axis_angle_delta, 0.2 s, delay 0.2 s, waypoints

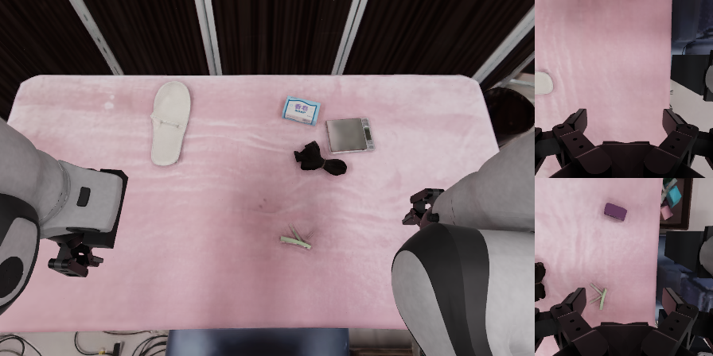R 325 -248 304, -3 2 -100, -100 -1 3, 85. L 333 244 316, 2 2 -100, -100 1 -2, 85. Camera 217 -14 849, 38 0 -93, 4 -100 1

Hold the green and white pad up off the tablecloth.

right position: 1.7 1.2 -2.6; rotation: 0.62 0.14 0.77 7.7; gripper: 4.1
left position: 0.9 -3.7 -3.0; gripper: 4.3
